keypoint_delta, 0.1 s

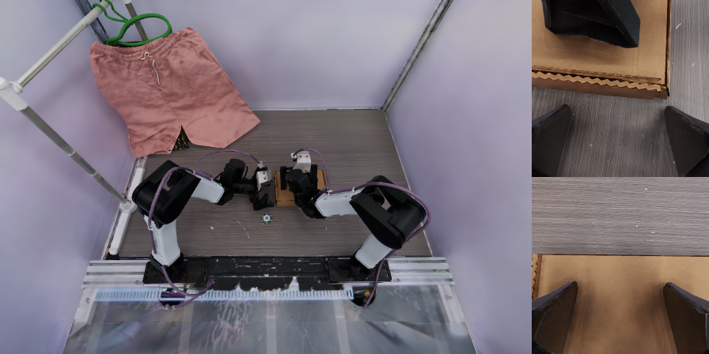R 111 804 460, -1 44 90, 100 -5 3, 78. L 6 835 401, 90 42 12, 14 -3 -99, 88. Camera 855, -1 87 49, 100 1 0

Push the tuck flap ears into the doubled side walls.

R504488521492494501500495505 L503498502501501512497498502
